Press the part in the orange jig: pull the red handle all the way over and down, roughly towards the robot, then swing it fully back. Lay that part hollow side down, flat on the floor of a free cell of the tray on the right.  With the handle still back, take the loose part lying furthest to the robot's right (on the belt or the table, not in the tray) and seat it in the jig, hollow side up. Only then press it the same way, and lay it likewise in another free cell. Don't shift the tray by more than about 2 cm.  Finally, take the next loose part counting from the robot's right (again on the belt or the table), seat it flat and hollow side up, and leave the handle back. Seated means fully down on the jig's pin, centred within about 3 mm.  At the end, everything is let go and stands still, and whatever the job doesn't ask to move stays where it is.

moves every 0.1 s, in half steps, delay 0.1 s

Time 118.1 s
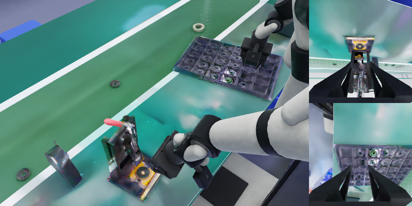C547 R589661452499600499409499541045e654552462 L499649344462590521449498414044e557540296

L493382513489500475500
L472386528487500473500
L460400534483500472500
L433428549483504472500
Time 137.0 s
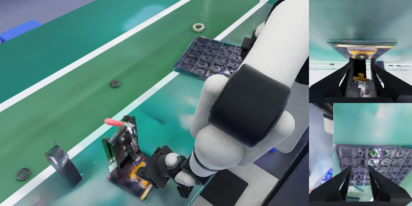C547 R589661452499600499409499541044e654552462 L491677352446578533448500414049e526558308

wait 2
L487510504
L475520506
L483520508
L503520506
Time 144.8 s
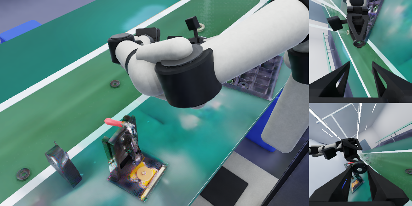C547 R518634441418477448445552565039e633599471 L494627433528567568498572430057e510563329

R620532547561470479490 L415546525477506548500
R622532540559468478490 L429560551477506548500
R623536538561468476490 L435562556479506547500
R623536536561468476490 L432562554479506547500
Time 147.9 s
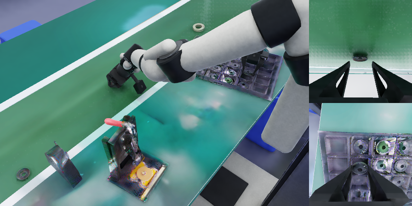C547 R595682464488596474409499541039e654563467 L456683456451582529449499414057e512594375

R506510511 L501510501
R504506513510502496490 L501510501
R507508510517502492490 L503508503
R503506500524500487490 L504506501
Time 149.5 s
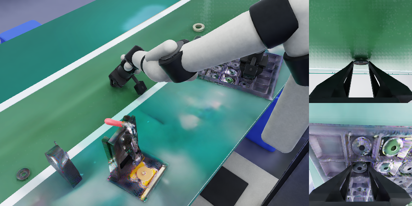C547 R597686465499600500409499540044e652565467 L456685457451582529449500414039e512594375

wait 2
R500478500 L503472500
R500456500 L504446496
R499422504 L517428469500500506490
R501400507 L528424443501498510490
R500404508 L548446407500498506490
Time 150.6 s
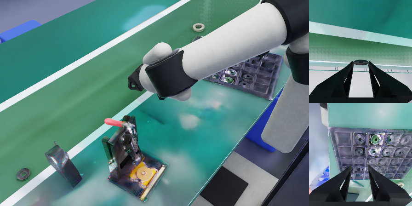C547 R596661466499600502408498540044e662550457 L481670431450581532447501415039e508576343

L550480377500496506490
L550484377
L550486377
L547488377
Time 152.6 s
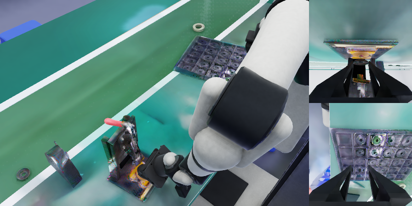C547 R597662465500600500409500540044e661550457 L489678352445578531449499414039e527559308

hold
L496500496
L494498497
L493502496
L492504494499504501490
L490504493
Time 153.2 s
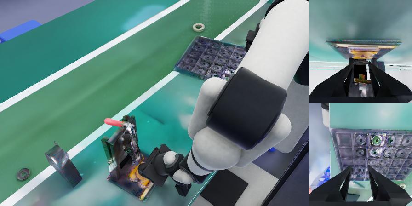C547 R597662465500600500409500540044e661550457 L489678352446578532449499414039e526559308

L493504493
L492504494
L492504497
L494502500
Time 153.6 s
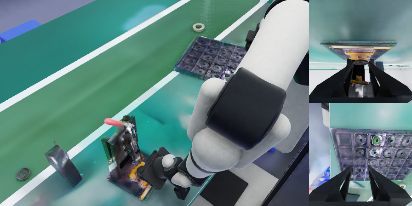C547 R597662465500600500409500540044e661550457 L488678351445578531449499414039e526559308

hold
hold
hold
hold
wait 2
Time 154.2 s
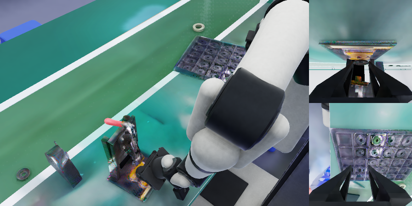C547 R597662465500600500409500540044e661550457 L488678351446578532448499414039e526560308

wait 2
L499502501
L497506506
L499506507
L500504503
hold
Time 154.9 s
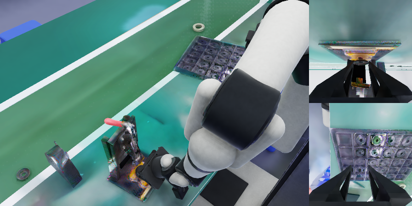C547 R597662465500600500409500540044e661550457 L488679352446578533447499415039e525560308

L497502497
L497504497
L499504499
L499504499
L497504500
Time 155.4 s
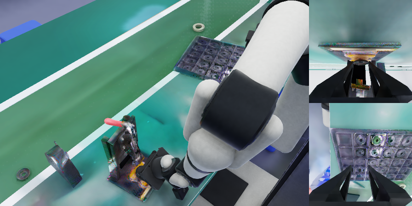C547 R597662465500600500409500540044e661550457 L488680352446578532448499415039e525561309

L499504501
L499504501
L499506501
L500508500
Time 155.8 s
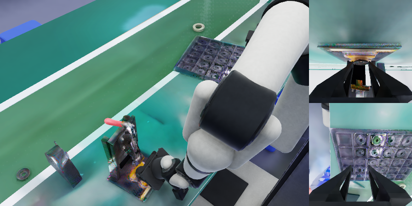C547 R597662465500600500409500540044e661550457 L488680352446578533448499415039e525561309

L500500500
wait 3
L504502499
L504502499
L504502499
L504504499
L503506500
L501506499
L503508500
L503512500
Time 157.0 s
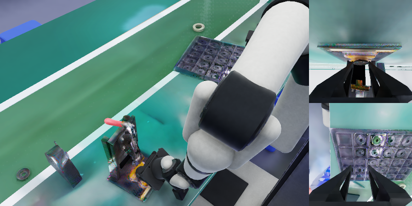C547 R597662465500600500409500540044e661550457 L488680352445577533448500414039e524562309

L501510499
L500500500500500500490
hold
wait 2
L500502500500500500514
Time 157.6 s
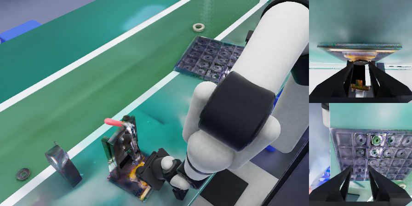C547 R597662465500600500409500540044e661550457 L488680352445577533448500414039e524562309

L500502500500500500514
L500502497500500500510
L499500499
hold
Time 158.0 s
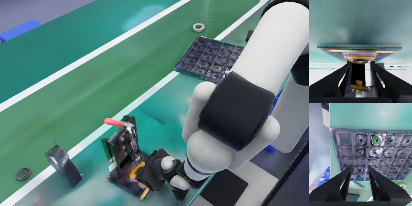C547 R597662465500600500409500540044e661550457 L488681352445577533448500414051e525561309

hold
L513484493
L524470484
L540438477
L541414473
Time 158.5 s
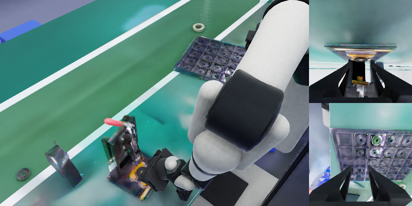C547 R597662465500600500409500540044e661550457 L493676350446577533448500414051e530557306

L530418479
L517434483
L510464493
L506486500
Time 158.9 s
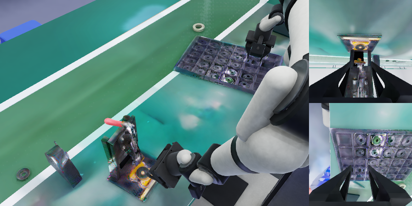C547 R597662465500600500409500540044e661550457 L497663345444577532449499414051e542547300

L504498501
L504498504
L504498504
L504498504
L506500506
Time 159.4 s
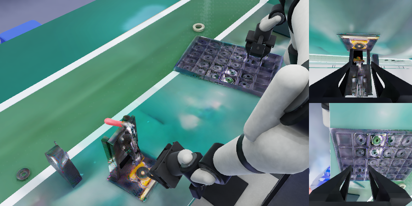C547 R597662465500600500409500540044e661550457 L497663346445577532449499414051e544547299

L504500504
hold
hold
hold
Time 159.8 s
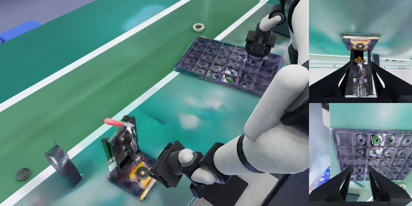C547 R597662465500600500409500540044e661550457 L498663346445577533449500414051e544547299

hold
hold
hold
hold
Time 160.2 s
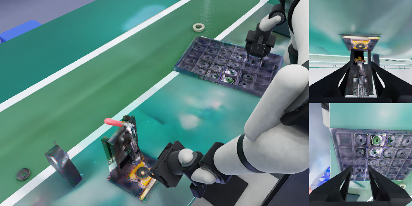C547 R597662465500600500409500540044e661550457 L498663346445577533448500414051e544547299

hold
hold
hold
hold
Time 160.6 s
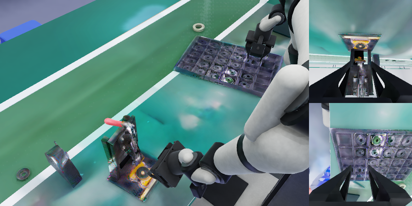C547 R597662465500600500409500540044e661550457 L498663346445577533448500414051e544547299

hold
hold
hold
hold
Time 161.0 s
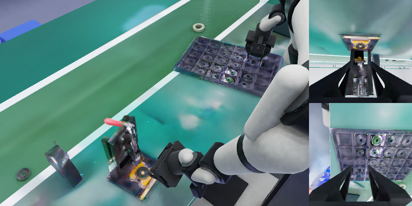C547 R597662465500600500409500540044e661550457 L498663346445577533448500414051e544547299

done
